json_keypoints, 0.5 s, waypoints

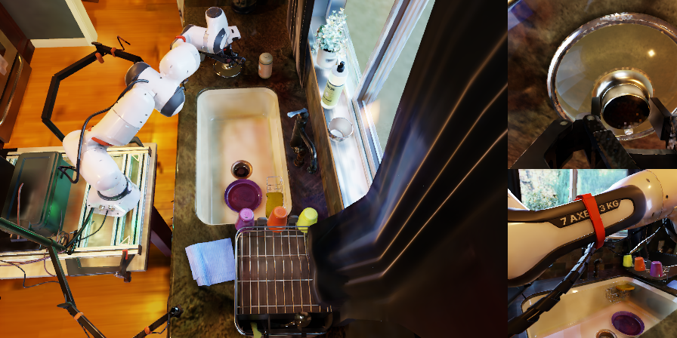R 446 709 46, 10 18 -98, -87 50 0, 50. Camera 522 -549 1284, 3 45 -89, 100 -3 2
{"arm": {"points": [434.0, 686.4, 162.8, 476.7, 691.0, 45.4, 416.1, 726.0, 45.6]}}

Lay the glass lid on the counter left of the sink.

{"arm": {"points": [433.2, 684.2, 184.1, 478.8, 686.2, 66.4, 410.8, 724.7, 66.7]}}
